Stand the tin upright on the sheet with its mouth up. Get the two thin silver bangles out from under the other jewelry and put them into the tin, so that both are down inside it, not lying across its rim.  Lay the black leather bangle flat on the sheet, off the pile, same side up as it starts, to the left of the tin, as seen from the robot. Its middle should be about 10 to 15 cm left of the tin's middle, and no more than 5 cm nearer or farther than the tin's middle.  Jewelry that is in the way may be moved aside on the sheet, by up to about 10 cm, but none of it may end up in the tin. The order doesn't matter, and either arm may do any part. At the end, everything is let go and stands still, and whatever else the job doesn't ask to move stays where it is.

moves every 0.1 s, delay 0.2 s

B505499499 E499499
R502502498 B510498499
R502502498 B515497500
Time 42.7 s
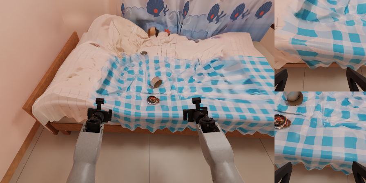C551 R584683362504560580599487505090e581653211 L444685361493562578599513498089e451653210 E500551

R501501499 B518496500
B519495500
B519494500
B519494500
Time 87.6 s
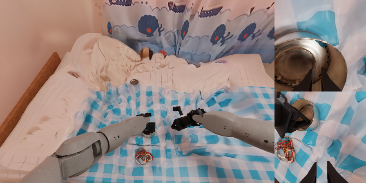C550 R554703344455588514583536543015e641599267 L523736350532594509594469489013e446627276 E500551

hold
hold
hold
hold
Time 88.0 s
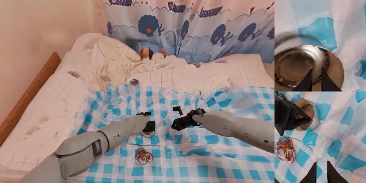C550 R554703344455588514583536543015e641599267 L523735352532594511594469489013e446627276 E500551

L500490500
L499481500
L497467500
L493457503
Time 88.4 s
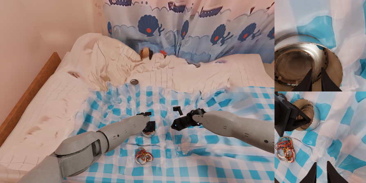C550 R554703344455588514583536543015e641599267 L524734351532594510594469489013e444626276 E500551

R491502493500500498500 L478459498501501499514
R483506486499500495500 L464466494502503498514
R465511472496499493500 L445476487502505499524
R451514463495498492500 L432482484503505499517
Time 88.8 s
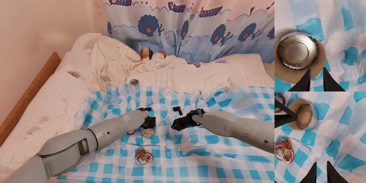C550 R554704342459590515585532542015e639601267 L521716351535593512593466486026e429623275 E500551

R443515459495497492500 L427483482504505499525e431476478
R444515458495497492500 L426481480504506498517e431472475
R447516459494497491500 L425479478503507498526e432468472
R448516459494497491500e461529504 L421477478504507498518e433464470
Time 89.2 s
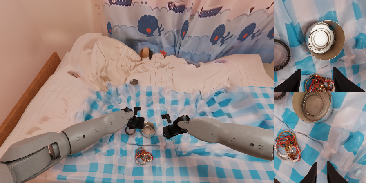C550 R539709331470595510588523542015e632607269 L502711347537592513592465481053e411617270 E500551

R446515460495497491500e457529503 L422478478503507498522e438463470
R446516458495498491500 L425479479503506499513e444462470
R449517461495498491500 L441483485503505500511e458469477
R452519463495498492500 L458486490502503500505e471476484
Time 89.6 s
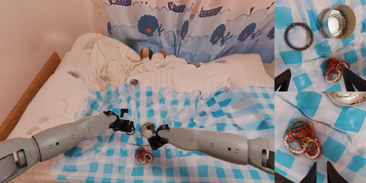C550 R521716316485599503590513543015e617617271 L481706340542590514589463472082e393608262 E500551

R458523469497499496500 L479493496
R465527474e466514498 L497497499
R481527484e477509498 L506497498
R495524495 L504498498
